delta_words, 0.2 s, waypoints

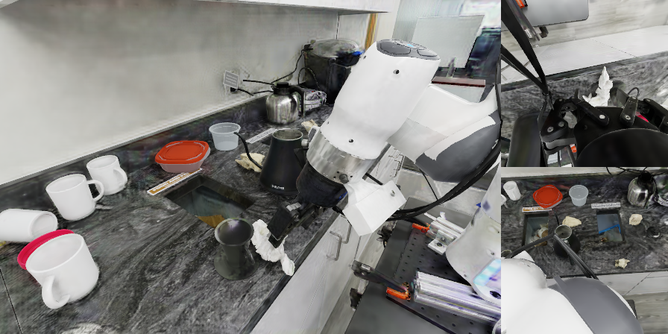R 61 347 339, -34 93 10, -72 -20 -67, 87. Camera 401, -2 50 87, 100 4 0

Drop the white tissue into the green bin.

R left 16 down 30 near 2 tipnear 1 tipright 1 open 1
